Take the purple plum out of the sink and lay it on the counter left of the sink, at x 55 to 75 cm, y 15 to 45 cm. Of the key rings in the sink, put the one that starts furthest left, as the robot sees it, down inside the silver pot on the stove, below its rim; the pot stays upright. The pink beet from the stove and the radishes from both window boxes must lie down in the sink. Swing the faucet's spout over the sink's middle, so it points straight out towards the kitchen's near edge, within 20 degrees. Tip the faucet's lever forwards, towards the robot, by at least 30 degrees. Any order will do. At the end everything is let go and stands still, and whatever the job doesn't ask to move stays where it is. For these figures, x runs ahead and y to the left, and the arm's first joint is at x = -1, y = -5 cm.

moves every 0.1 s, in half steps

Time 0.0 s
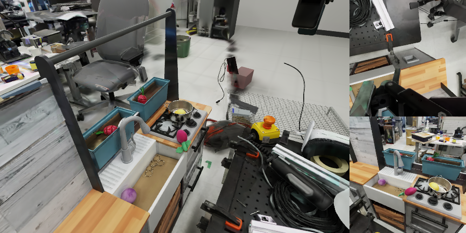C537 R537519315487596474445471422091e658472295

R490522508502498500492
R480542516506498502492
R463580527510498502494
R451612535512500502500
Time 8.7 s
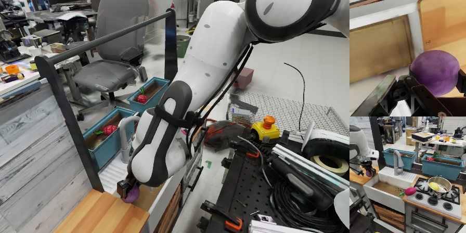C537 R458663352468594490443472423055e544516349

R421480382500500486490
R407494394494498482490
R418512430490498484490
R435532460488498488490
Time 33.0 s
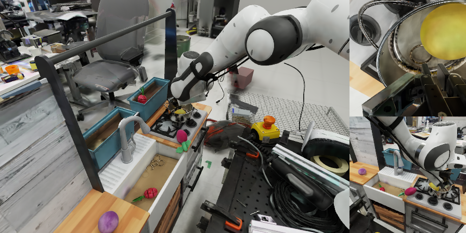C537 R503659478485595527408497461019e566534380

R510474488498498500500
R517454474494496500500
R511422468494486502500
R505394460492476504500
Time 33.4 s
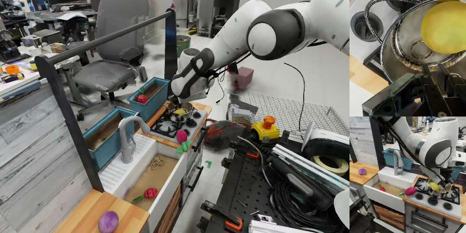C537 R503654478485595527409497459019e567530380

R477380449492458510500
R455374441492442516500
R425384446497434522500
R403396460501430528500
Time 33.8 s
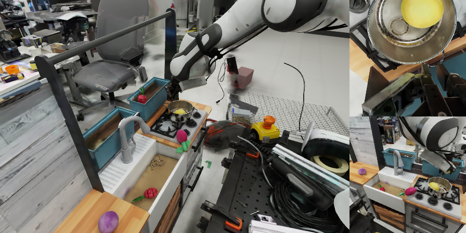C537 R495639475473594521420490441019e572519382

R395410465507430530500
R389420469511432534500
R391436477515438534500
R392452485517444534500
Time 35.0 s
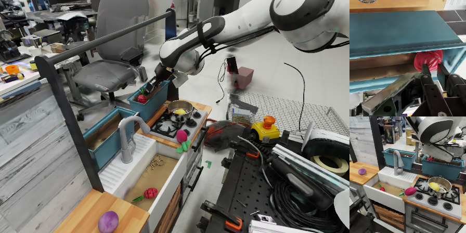C537 R465627466441581506465482408019e579528387

R488490506504496506500
R488492506504496504500
R490494504504498504500
R494496504
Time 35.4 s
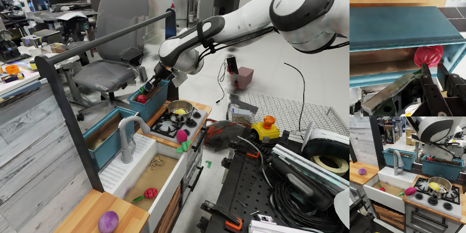C537 R464625467440580507467483407019e579529387

R496498502
hold
hold
hold
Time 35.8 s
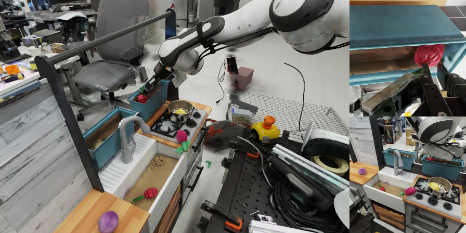C537 R464625467440579507467484407019e579529387

hold
hold
R500500498498500500540
R500500498498500500540
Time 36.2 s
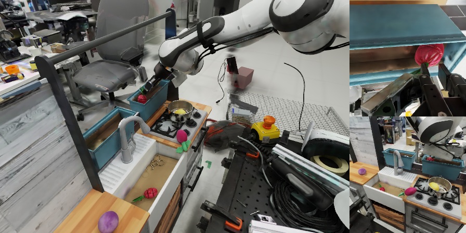C537 R464625467439579508467483407027e579529387

R498502498500500500540
R498502498500500500531
R488518508502500500522
R478532517502500500513
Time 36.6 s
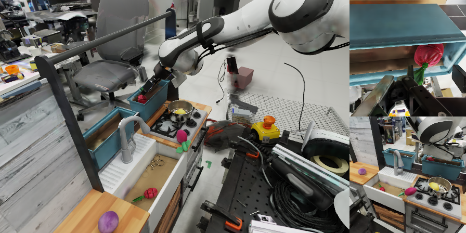C537 R463626467439579508467483407061e578531386

R470546517
R470556513
R474558507
R478552505
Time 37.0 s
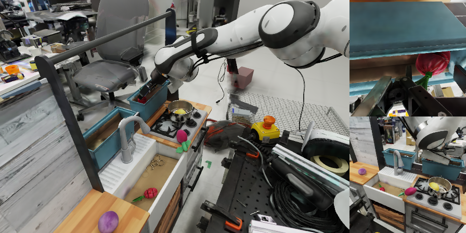C537 R459632468438578508467483407063e574538385

R488540500
R496528496498498496500
R502516498
R506508500
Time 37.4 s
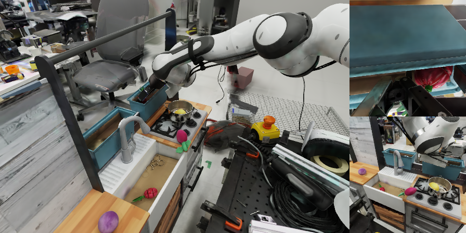C537 R457637467438578509467483407063e571544383

R508502502
R506502500498498494500
R506502500498498494500
R506504498498498494500
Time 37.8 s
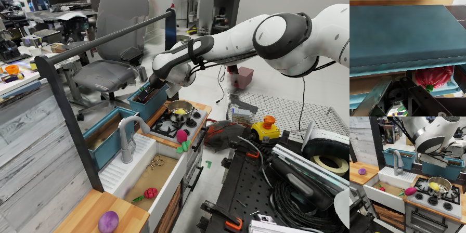C537 R457637467438578508467483407063e571544383

R506502500
R504502500
hold
hold
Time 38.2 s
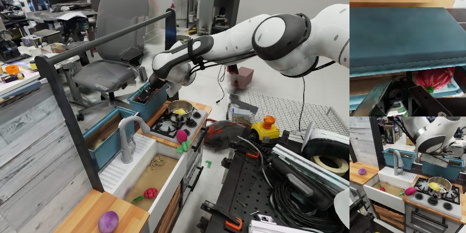C537 R457637467439579507468484407063e571544383

hold
hold
hold
hold
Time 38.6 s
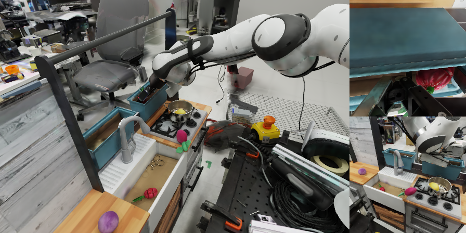C537 R457638467439579507467484407063e571544383

hold
R502498500500500500460
R502498500500498500460
R502498500500498500460
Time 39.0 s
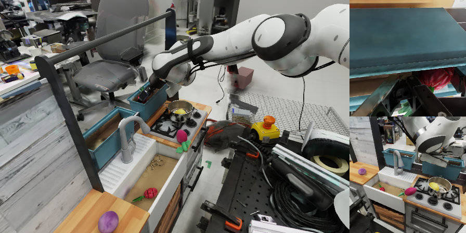C537 R457637467439579507467483407048e571544383

R502498500500498500460
R514478494498500498460
R526458487496500496460
R545430473494502494460
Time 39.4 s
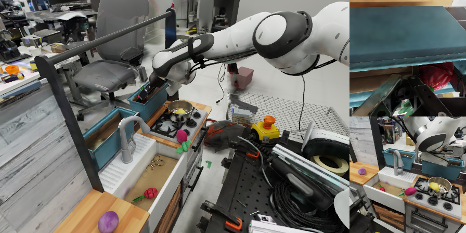C537 R458636467440579507467483407046e571543383

R563410456494502490490
R582406432494504488490
R598412412494508486490
R613448387494510486490
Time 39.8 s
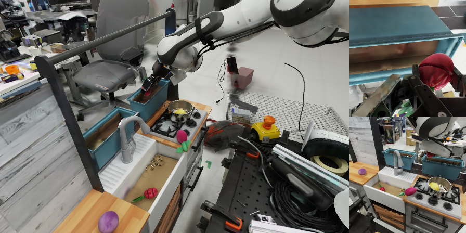C537 R465622463442581506464481409046e578523385

R623484369494512484490
R618534353494512484490
R608566347494514484490
R582594346492516486490
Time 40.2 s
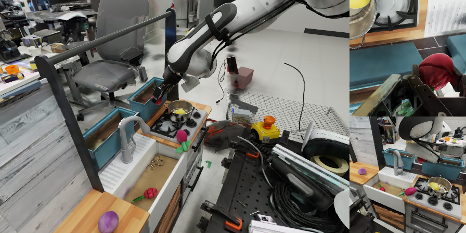C537 R479628446449586505456480412046e584508383

R558608349492518490490
R530610357494518492490
R507606366494518494490
R475608375494518496490
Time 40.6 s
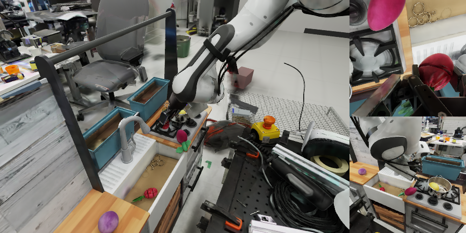C537 R486646425455589504447477418046e579509381

R451614383494520498490
R429618384494522498490
R417622384496522498490
R399622384494522498490
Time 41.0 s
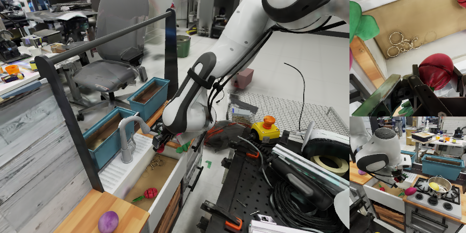C537 R480664407459591504438475426046e565519375

R387622387492520498490
R383616395494520498490
R384614405496518500490
R410612428496512500490
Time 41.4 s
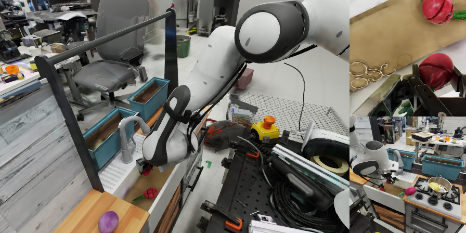C537 R465679390462593504430474433046e550532363

R435612448498508502490
R471592471496504502490
R500574484496500502490
R506548492
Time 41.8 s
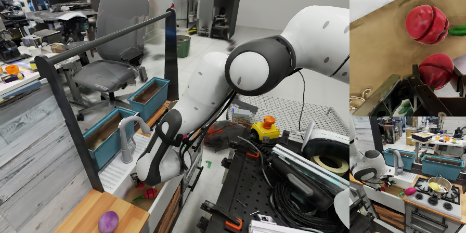C537 R462691385463593504428474435046e545544357

R500526492
R492512488
R488508484498496504490
R490508482
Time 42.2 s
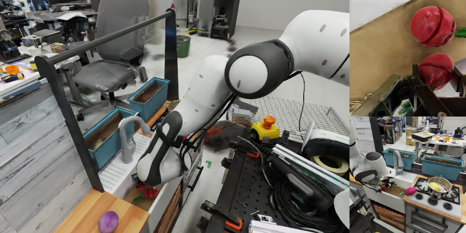C537 R462693385463593503428474435046e546546358

R496508486
R500506494
hold
hold
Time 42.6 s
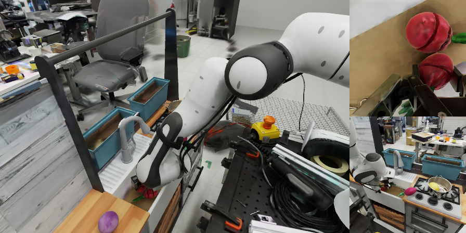C537 R462694384462593502429473435046e546548358

hold
hold
hold
hold
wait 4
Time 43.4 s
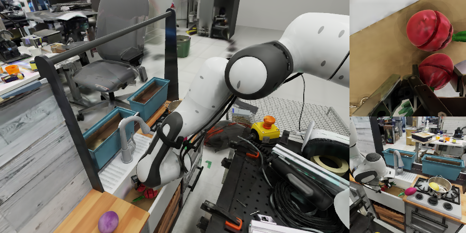C537 R461693384462592502429472435046e546548358

hold
hold
R502500498500500498527
R502500498500500498527
R502500498500500498527
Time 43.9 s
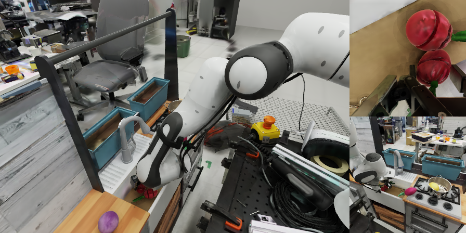C537 R461693384462592502430472435058e546547358

R502498500500500498519
R520474494498500496510
R536450487494500494500
R558418499492506490500
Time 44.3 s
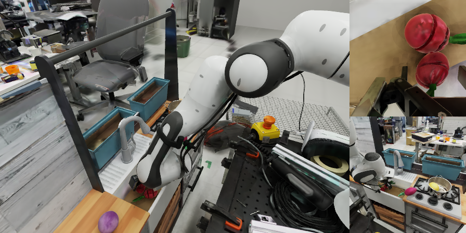C537 R462693383462593502430473434073e546546358

R574390512490510488500
R593372538488520484500
R609366553486526480500
R620368563485530476500
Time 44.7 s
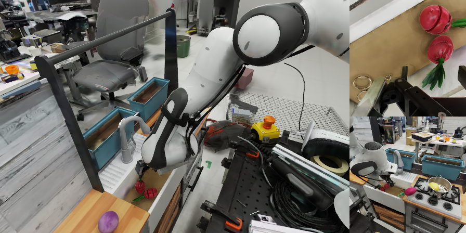C537 R471678391467594503423475441073e549528362

R622370567483534474500
R620376569483536472500
R616382571485538472500
R604394581489540470500
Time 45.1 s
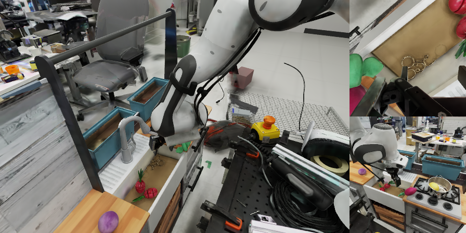C537 R488662407480598503412483455073e553511360

R592404590491542472500
R582432590495542472500
R574456588499540472500
R562478576501534476500
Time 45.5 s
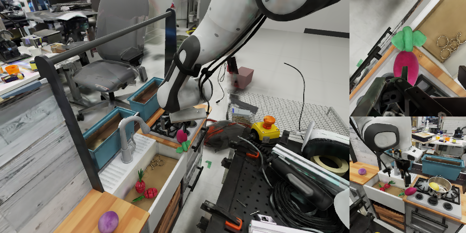C537 R502651423494600506403496474073e553504355

R550490567501528478500
R531508537498516486500
R516524514496508494500
R504526500496504498500
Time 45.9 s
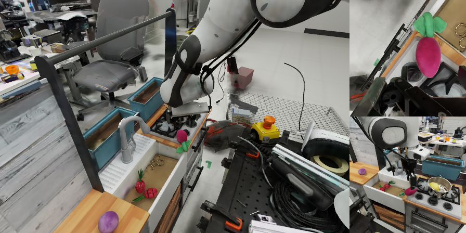C537 R508651429501600507402502482073e552504355

R498522496
R492512498
R488506500
R486504502
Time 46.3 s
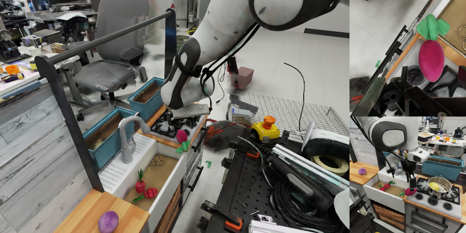C537 R509652429502600506402503482073e551505355

R488504500
R494506498
R498506498
R502504498
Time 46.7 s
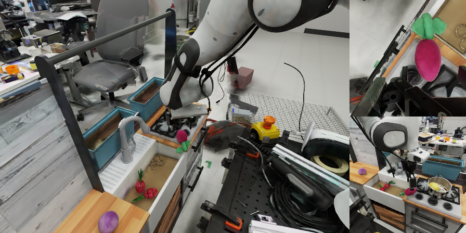C537 R507653429501600506401502483073e551506356

hold
hold
hold
hold
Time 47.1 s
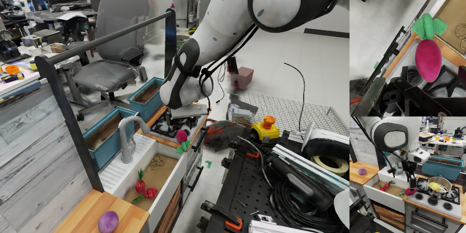C537 R507653429501600505401502484073e552507356

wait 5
R492524508
R482550516500498504500
R484570516
R490582516
R504570512502500500500
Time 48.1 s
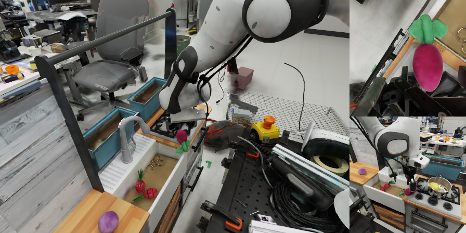C537 R507661429501600503401501484073e551512359

R510554506504500498500
R504532506
R498516506506500502500
R494506508506500502500
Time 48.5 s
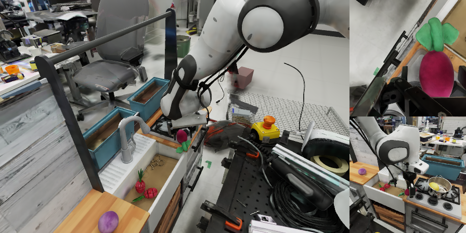C537 R508666428503600502401503483073e550516360

R492502508506500502500
R492502508506500502500
R494504508506500502500
R496504506
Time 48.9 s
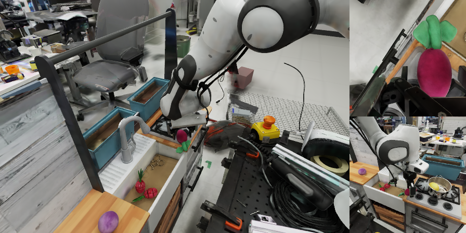C537 R507666429502600504401502483073e550516359

R500504504
R502504502
hold
hold
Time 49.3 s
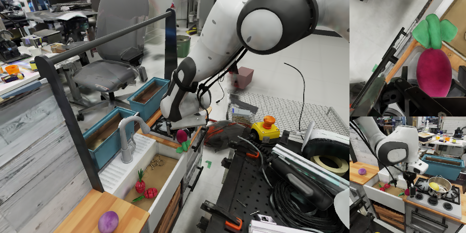C537 R507666429502600505401502483073e550517359

hold
hold
hold
hold
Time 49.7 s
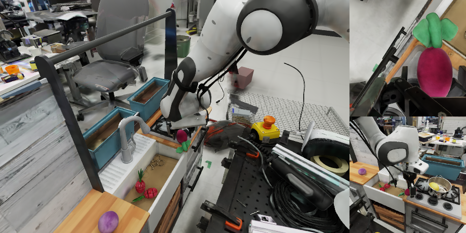C537 R507666430502600505401502484073e549517359

hold
hold
R500500498500500500460
R500498498500500500460
R502498498500500500460
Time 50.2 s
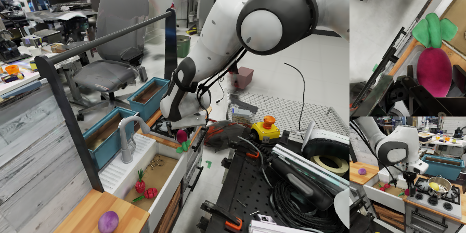C537 R507666429501600505401502484060e549517359

R502498500500500500460
R502498500500500500460
R502498500500500500461
R508476492496498500463
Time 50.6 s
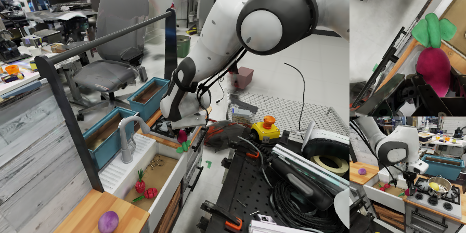C537 R507666430502600506401502484038e549517359

R514452484494498500463
R503442474490496502463
R491436464488496506490
R465468447480494510490
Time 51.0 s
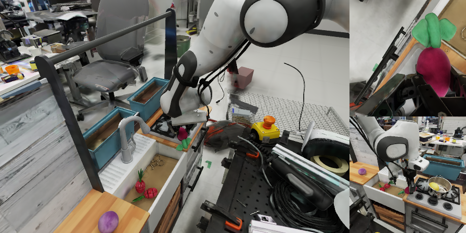C537 R507661429500600504401501484038e550514359

R442502431474492515490
R422542410467492521490
R408570402463494523490
R392590411459498523490
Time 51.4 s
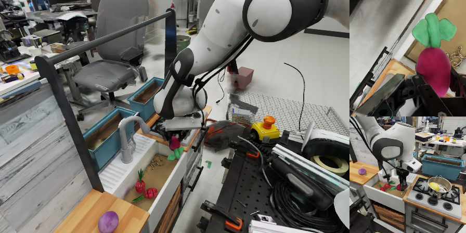C537 R498664416493599492402492483038e551514360

R382602421459500523490
R390606439464502519490
R405606450470502517490
R435604474480500512490
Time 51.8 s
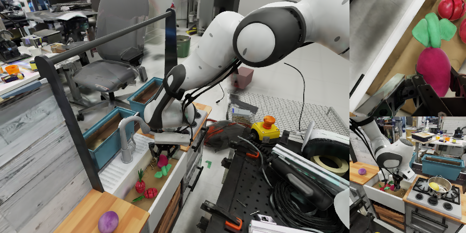C537 R485679402486596475403482486038e551529364

R462602493488498508490
R484578502492498504490
R496556502494498502490
R496528504494498502490
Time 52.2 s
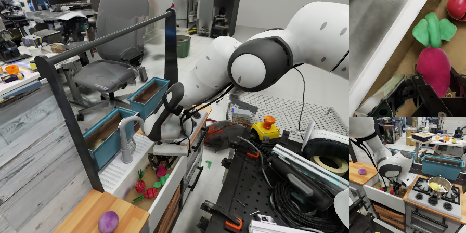C537 R483692399485595473403481487038e550543364

R492508506494498504490
R490498508494498504490
R492498506494498504490
R494498506494498504490
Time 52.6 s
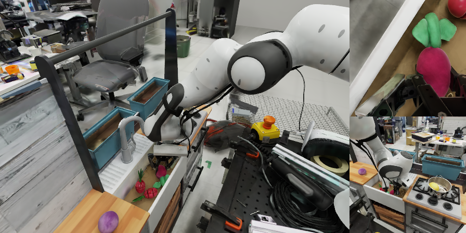C537 R483693400485595472403481487038e550544364

R494500504496498502490
R494500504
R494500502
hold
